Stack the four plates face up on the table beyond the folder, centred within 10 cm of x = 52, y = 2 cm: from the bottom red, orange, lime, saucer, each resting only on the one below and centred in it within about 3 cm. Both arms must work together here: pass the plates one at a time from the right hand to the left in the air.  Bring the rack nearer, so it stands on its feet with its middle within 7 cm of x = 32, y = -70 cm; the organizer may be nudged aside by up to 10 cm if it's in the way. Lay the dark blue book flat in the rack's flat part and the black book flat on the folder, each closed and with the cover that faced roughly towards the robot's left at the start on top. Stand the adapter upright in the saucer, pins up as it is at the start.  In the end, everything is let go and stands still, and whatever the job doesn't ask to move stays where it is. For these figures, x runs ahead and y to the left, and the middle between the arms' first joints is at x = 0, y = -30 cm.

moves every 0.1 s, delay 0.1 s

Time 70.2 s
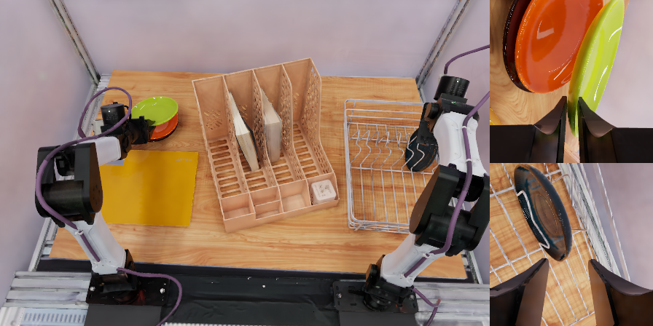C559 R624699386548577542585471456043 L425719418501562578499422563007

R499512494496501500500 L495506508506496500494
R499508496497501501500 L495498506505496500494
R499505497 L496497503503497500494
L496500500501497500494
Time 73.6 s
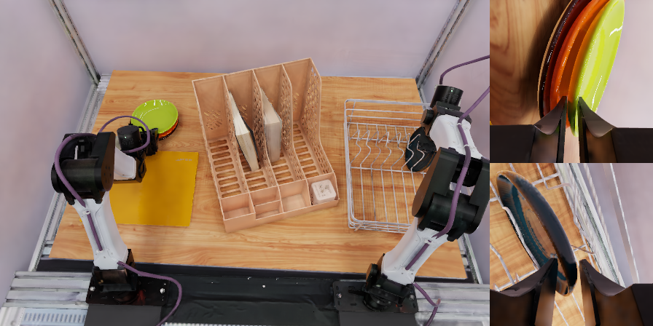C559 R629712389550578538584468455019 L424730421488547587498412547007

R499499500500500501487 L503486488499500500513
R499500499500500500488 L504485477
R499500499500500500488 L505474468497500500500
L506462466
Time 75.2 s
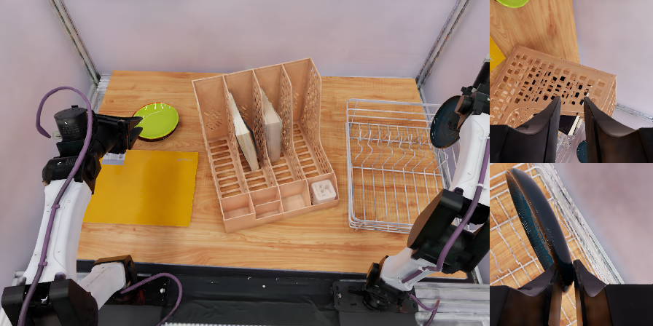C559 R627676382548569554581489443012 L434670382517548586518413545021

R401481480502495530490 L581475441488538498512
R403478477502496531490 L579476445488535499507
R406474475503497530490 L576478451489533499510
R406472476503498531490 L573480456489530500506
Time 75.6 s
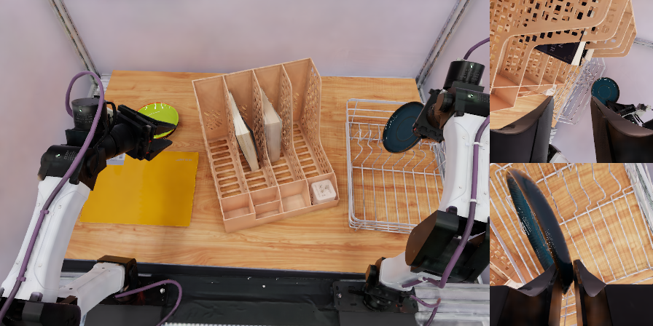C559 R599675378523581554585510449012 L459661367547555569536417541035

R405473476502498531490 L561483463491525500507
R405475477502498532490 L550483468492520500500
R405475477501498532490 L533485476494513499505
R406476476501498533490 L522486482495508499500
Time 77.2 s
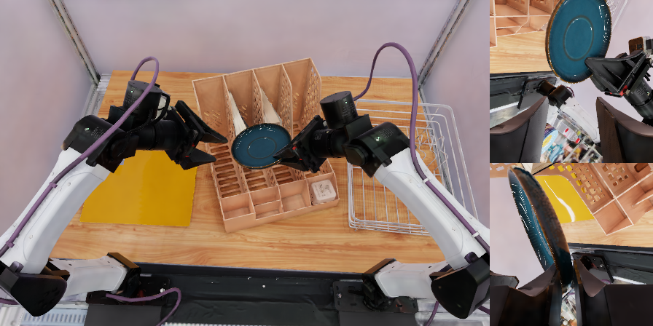C559 R515669359447572545555569454011 L484655354566562543551422535045

R492478498505499507490 L500497499
R492478498505499507490 L500497499
R492479498505499507490 L501498499
R494483498504499505490 L501498499
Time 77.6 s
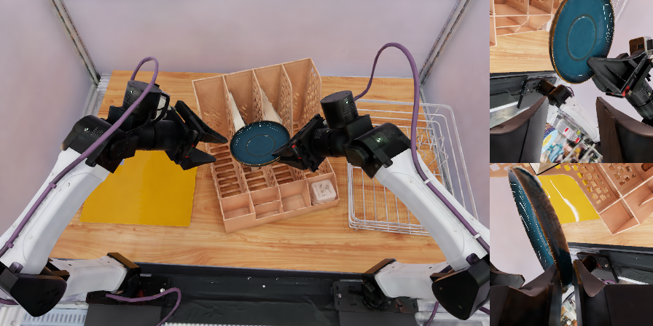C559 R514667359445570546553572454011 L483654353566562543551421535045

R496488500503499503490
R498494501
R499496502
R499498502
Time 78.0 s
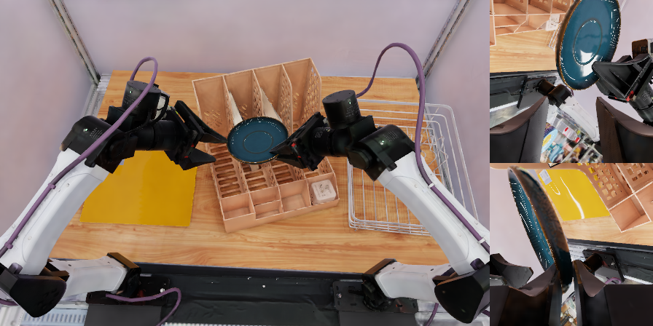C559 R513664358443566548550575457011 L483654353566561543551421535045

R500499501
hold
R500502501
R500503500
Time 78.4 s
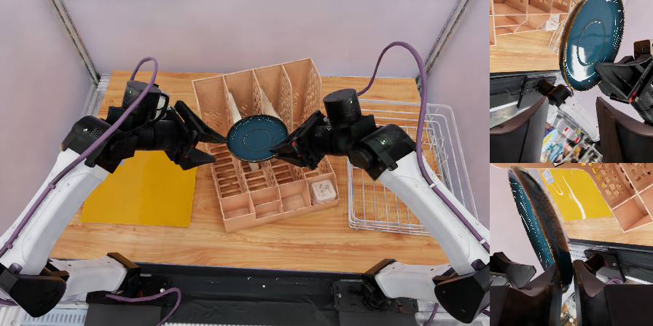C559 R513663359442566548550575457011 L483654353566561543551421535045

R500503500
R500503500
R500503500
R500503501
R500503500
R500502500
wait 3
L508512503496500494500
L515523505491500488500
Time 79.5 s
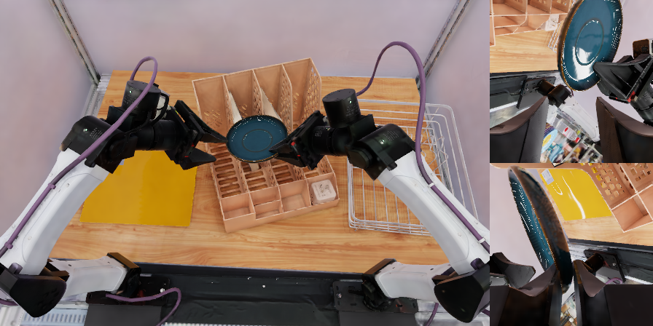C559 R513663359442566548550575457011 L484654353567561543550421534045

L523534508489500486500
L528540510488500487500
L527529513493499491500
L526523515496500494500
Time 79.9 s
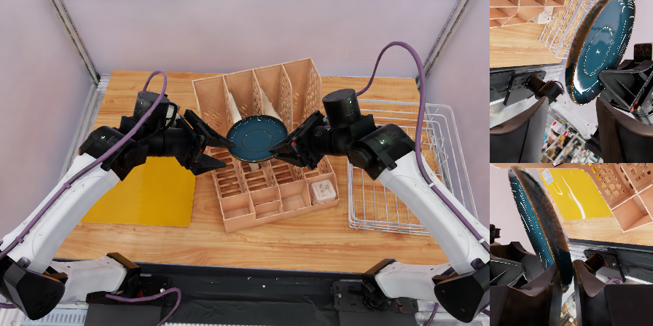C559 R513663359442566548550575457011 L489662355573556538541419541045

L518517511497500497491
L510516508497499499491
L503516503497499501493
L501517501496499502500
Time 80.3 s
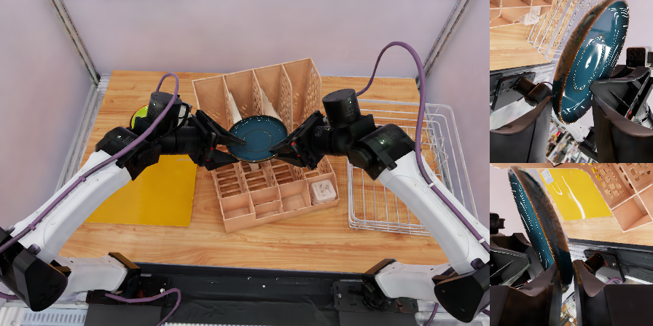C559 R513663359442566548550575457011 L494662358576552538537416541036

L500518500496500502500
L500518500496500502500
L500516500496500502491
L500511500497500502491
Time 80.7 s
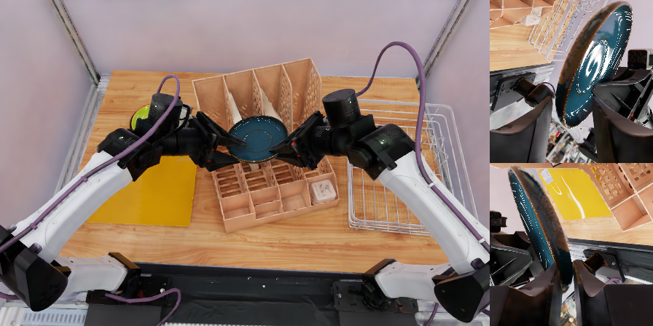C559 R513663358442566548550575457011 L495665358576553538537417542035

L500506500498500501493
L500503500
hold
hold
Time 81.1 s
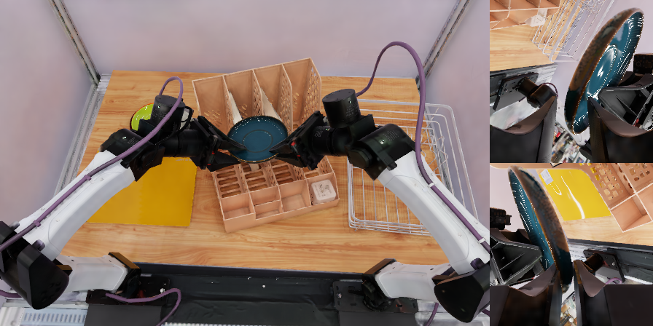C559 R513663358443566548550575457011 L495667358575555537538418543027

L500500499500500500473
L500500499500500500473
L500501499500500500483
L499501499500500501487
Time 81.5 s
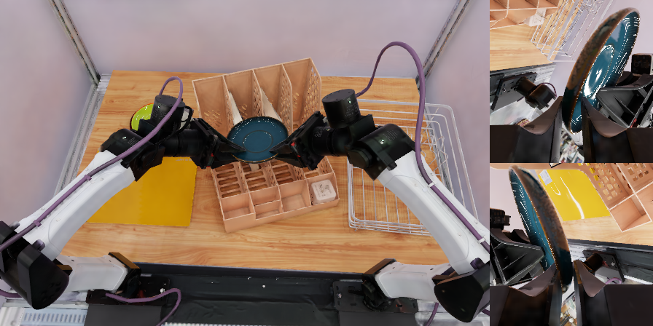C559 R513663358443567548551574457011 L495666358575554537537418544014

L499501499500500501487
L499501499500500501487
R500499501501500501532
R500499501501499501532
R500499501501500501528
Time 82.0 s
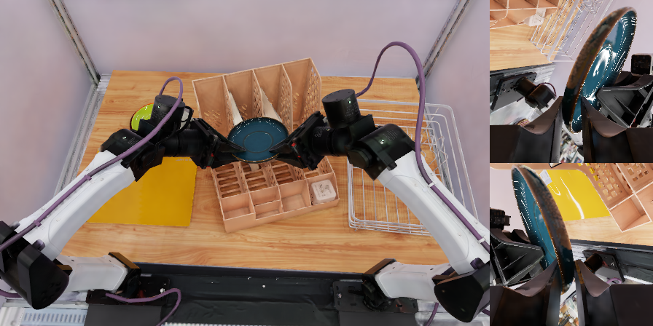C559 R513663359443567548551575457027 L495667358575554537537418544012

L500499500501501501490
L500498500501501500490
L500498500501501500490
hold
R509492493
R517484486
R520484482507499494500 L485496505501496501490
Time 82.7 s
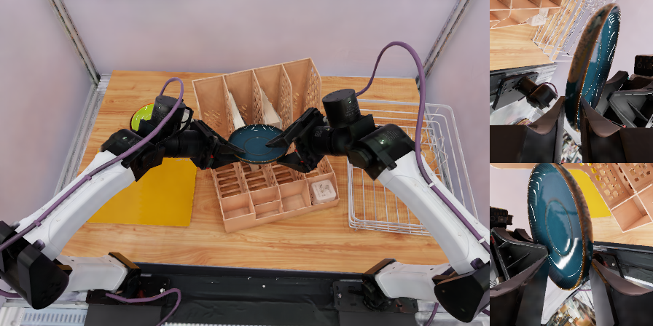C559 R513663358442566548550575457043 L495667358575555536538419544010

R521486481514499488500 L471492509501491502490
R508507490523498478500 L447486516502484502490
R498532500527500469500 L429476521504478502490
R491551512530502464500 L417469523506475502490
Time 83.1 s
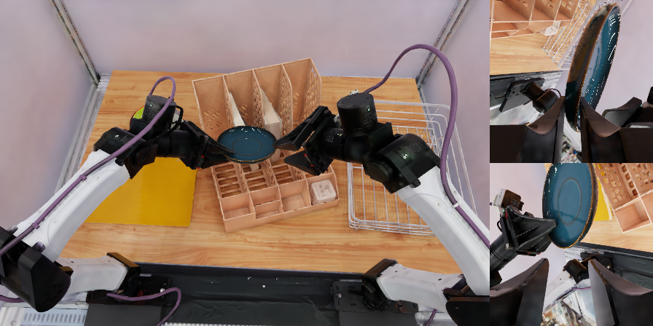C559 R515655353443559557555579474043 L485670361568561541539423550010

R492560523533505461500 L416466521506476503490
R495555530537507462500 L418466521506477503490
R494547532540507463500 L420468519506479503490
R493544532541507464500 L422470518505479503490
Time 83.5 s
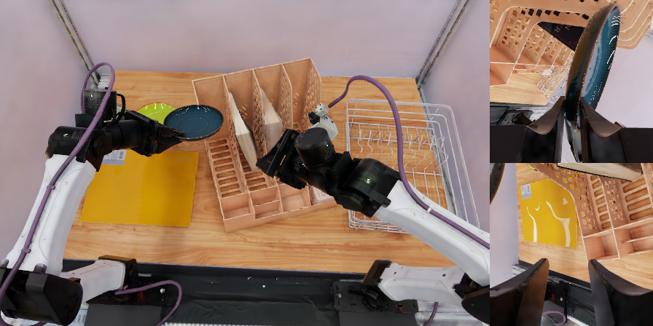C559 R507670353457554572578562500043 L457664370549563560527423558010

R493541532542507464500 L422472519505479504490
R493542539542507465513 L426480526505479504490
R493541545542507466513 L428488532504479504490
R496535550536507472524 L443509544504480503490
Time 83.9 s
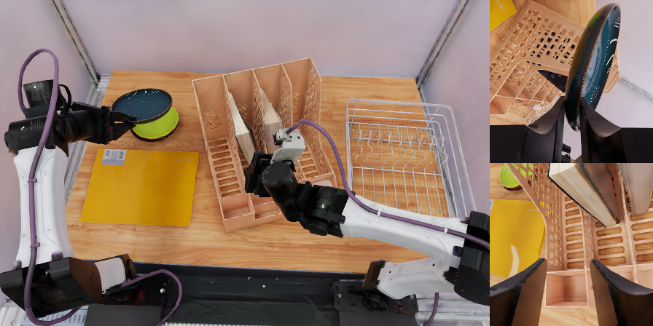C559 R501686360470535589593531519050 L430660377528565571516424563010

R497527549530505478515 L455523555504479504490
R501512540523505486516 L476538563506481504490
R505505533517505491507 L490549566506482503490
R508503519511505494505 L500553568506483501490
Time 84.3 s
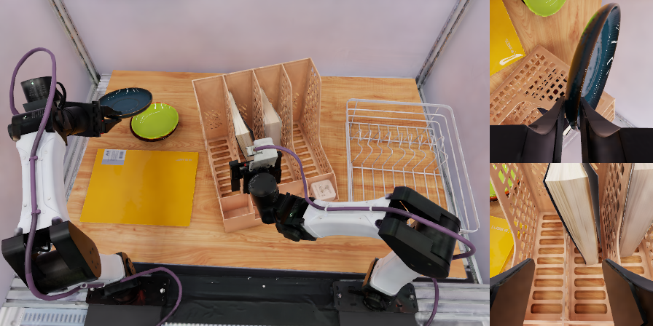C559 R497696373475516596597505524073 L420672389514570571509428569010

R510506509505504494500 L502549570508483501490
R511510504501504494500 L499545568511483501490
R513515502499504493500 L498543565512484501490
R513519502498504492500 L496541556513486500490
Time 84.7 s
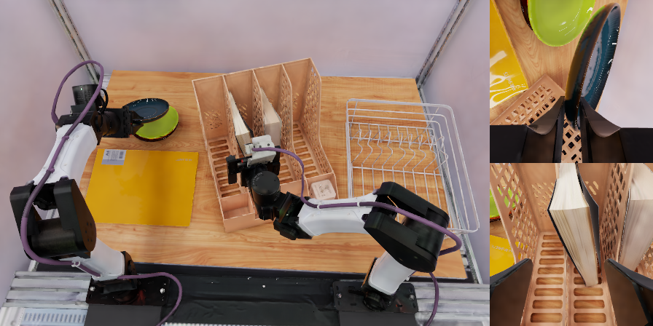C559 R496692376475506597597504525075 L425697404506574567505433574010

R513520501497504492500 L495538550513487500490
R512519501497504493500 L493534541514489499490
R509515501497503494500 L493531536513491499490
R506511500498502496500 L493520530513493499490
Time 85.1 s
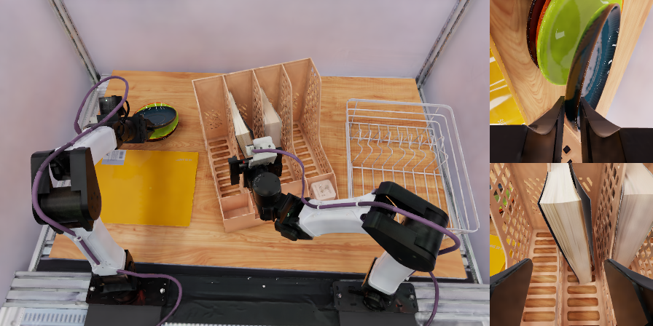C559 R498694376478508597597501522075 L425717413501575567502433575010

R503507500498501497500 L494509527513494499490
R501504499 L496497521512495499490
R500502500 L496494514509495499490
L497492511507495498490
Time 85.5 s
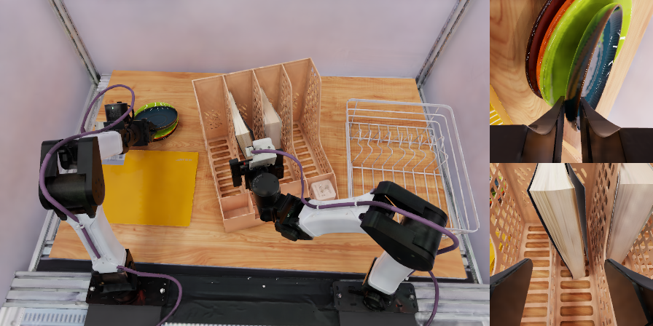C559 R499697376480510597598498521075 L425723418500571571501429571010

R499499500 L497492509507495498490
R498498500 L497492509506495498490
R498498500 L497492509506495498490
R498498500 L497491508506496499490
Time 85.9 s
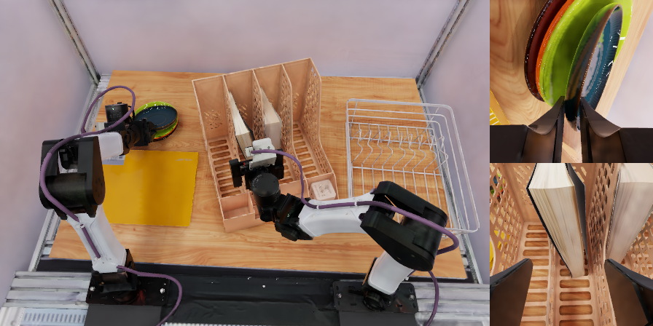C559 R499697376480511597598497521075 L425723418499570572500428570010

R498498500 L498492507505497499490
R499498500 L499494505504499499490
R499498500 L500495503
R499498500 L500497501
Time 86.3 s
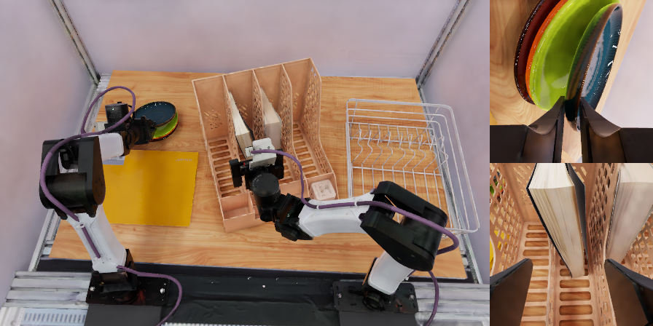C559 R499697376480511597598497521075 L424722420498567574497426567010

R499498500
R499498500
R499498500
R499498500
R499498500
R499498500
R499498500
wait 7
R497498509 L500503500502499502490
R494499518 L500507500505498503490
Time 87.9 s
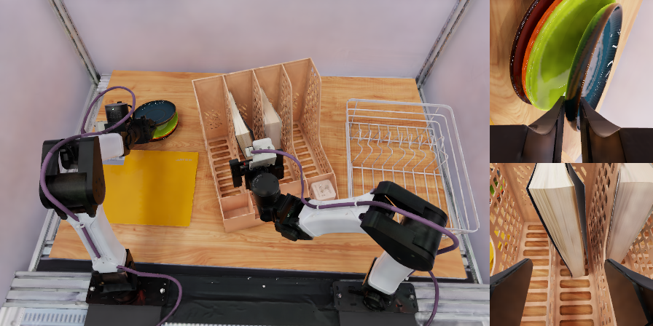C559 R499697376480511597598498521075 L424722420498566575497425566010

R491498527500498500500 L499510501508497504490
R490502530 L497508505511496504490
R490503525500497499500 L495505510514495505490
R490504519500496498500 L494507511514494505490
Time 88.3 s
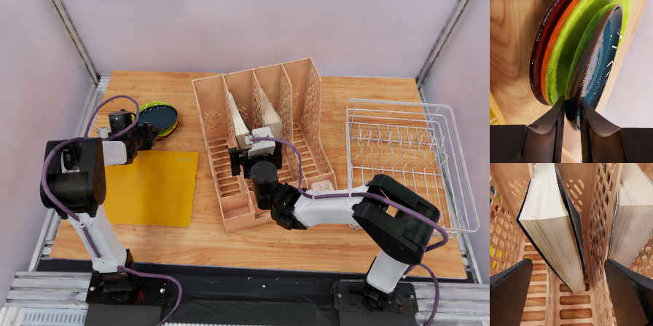C559 R498696384481510598598500519075 L425726418497563577498423563010

R492504510500496498500 L494507510514494505490
R494503505500497498500 L494507509512494504490
R496501502 L494504508509494503490
R497501502 L494503507506495502490
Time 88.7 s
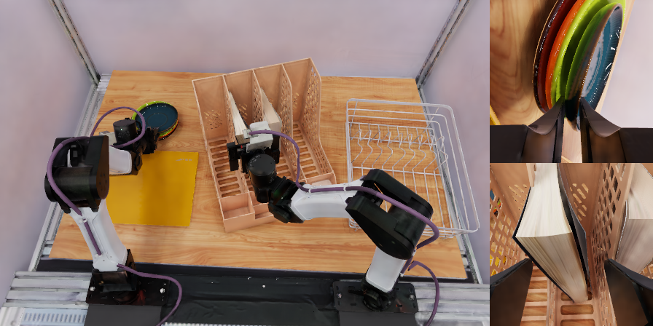C559 R497696387479510597598500521075 L425728419493554584499416554010

R497502502 L494502505503496501490
R498502502 L494502504502496501490
R498502502 L495496502502496501514
R499502501 L496491501502497501510
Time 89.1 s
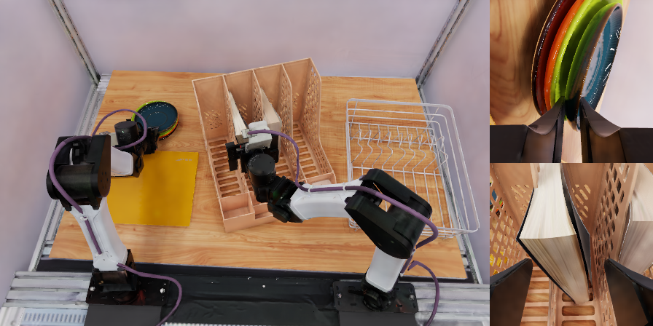C559 R496697388478510597598500522075 L425728420492552585500415552010

L498485490502497500509
L500482478
L502466469
L502452468
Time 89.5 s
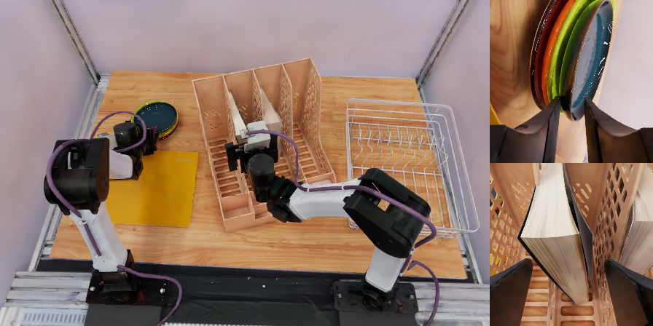C559 R496697388478511597597498523075 L425724417491550586499413550020

L501445471
L500451471495498500500
L500476473490498500500
L499494477487498500500
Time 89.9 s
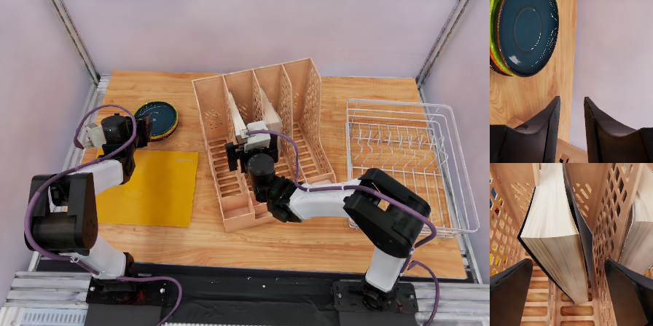C559 R496697388478511597597498523075 L426701410491541591500409541020

L499505486488498500500
L498508492491498500500
L498506496493498500500
L497502498495498500500
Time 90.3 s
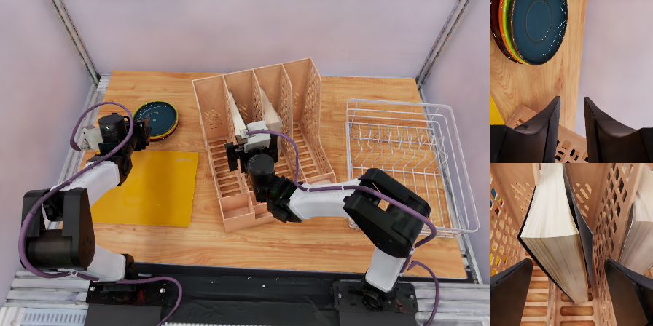C559 R496697388478511597597498523075 L427701406491547588500412548020

L497500499496498500500
L497498500497498500500
L497498500
L498500499
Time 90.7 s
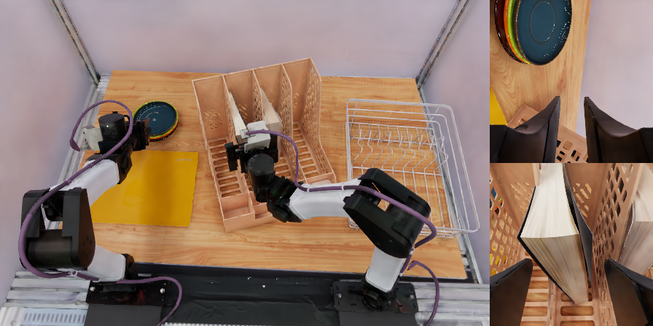C559 R496697388478511597597498523075 L426701406490550586499413550020

L499501499
hold
L500498501
L500498501
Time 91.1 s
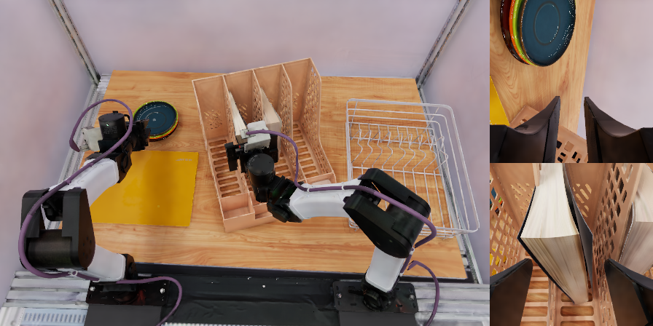C559 R496697388478510597597498523075 L426702405489551585499414552020

L500498501
L500498501
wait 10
R506500502500500500484
R512501503500500500484
R516501504500499500477
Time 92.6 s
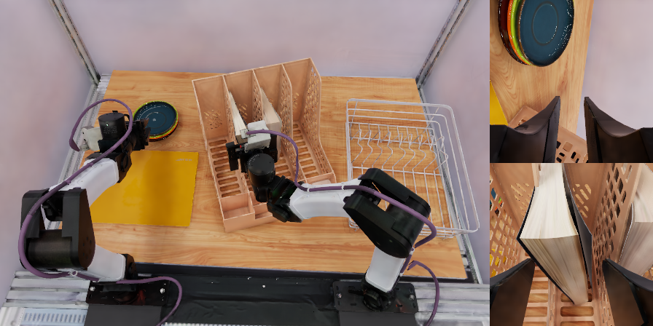C559 R496697388478510597597498522066 L426701406489551585499414551020

R517502502500499500487
R513501498500498499491
R508497496
R502501501
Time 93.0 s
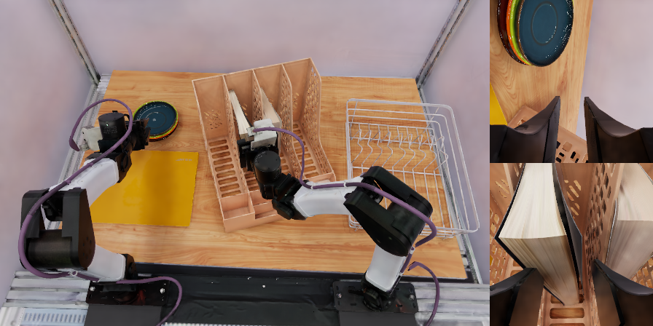C559 R500699390478512597597498522048 L426701406489551585499414551020

R498508507
R497516509
R495524510
R495515506
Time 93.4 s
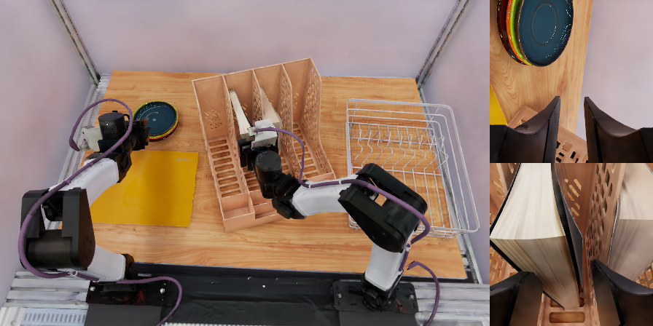C559 R500703392478512597597499523048 L426701406489551586499414551020

R495501503
R497490502503500502460
R498489502503500502460
R498491501502500502464
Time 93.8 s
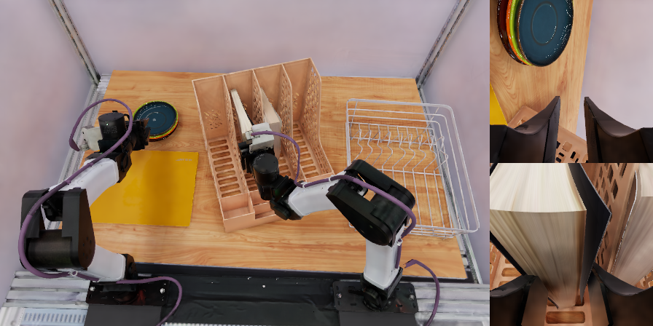C559 R499707393478513597597497523036 L426701406489551586499414551020

R497491501502499502466
R497491501502499502466
R497491501502499502466
R498477499
R499464496
R503439486500500501490 L501496491499505505500
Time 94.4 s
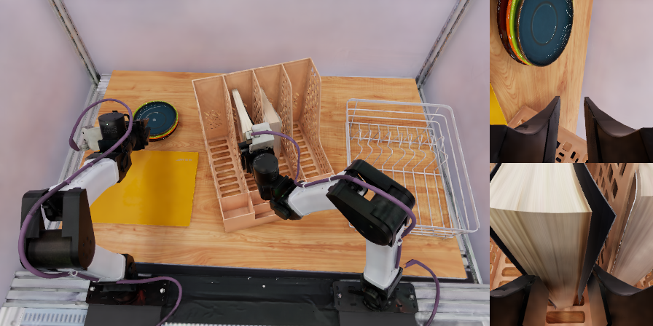C559 R499707393478513597597497523036 L426701406489551586499414551020

R506415476498500502490 L502491482497510510500
R510395467498501503490 L504484466494519520500
R511387459497502504490 L505484452490526527500
R517403446491503501490 L505487444486531533500
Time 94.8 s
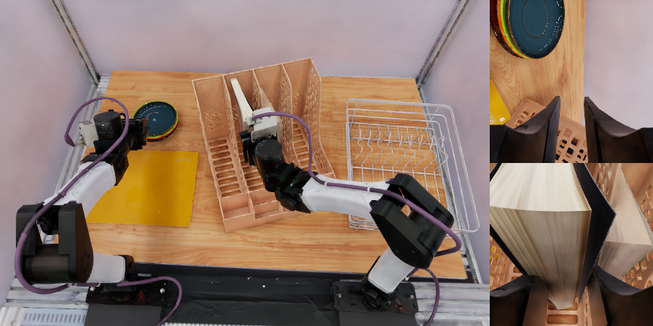C559 R500686387475517595597496526036 L427694401493548588511413548020

R525427437485504496490 L506492440484534536500
R543453437478509498490 L512500440482537537500
R559470439474513501490 L516507440481538537500
R584491460474523514490 L525512444483540536500
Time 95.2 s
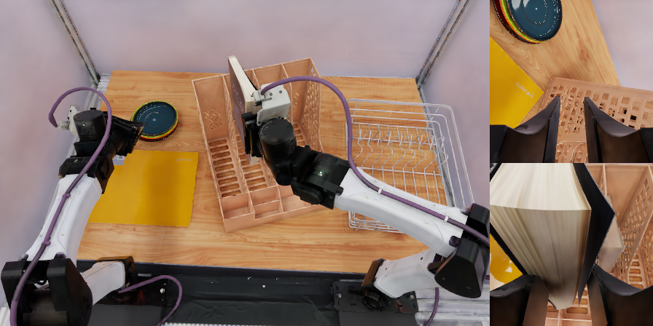C559 R502656371472525593596504528036 L429683387502550587551425542020

R601504477475532525490 L532513448485542534500
R609514490477537533490 L543515455489544532505
R609517497477540538490 L545515461492544530505
R599523496478537541490 L550516468495545528507
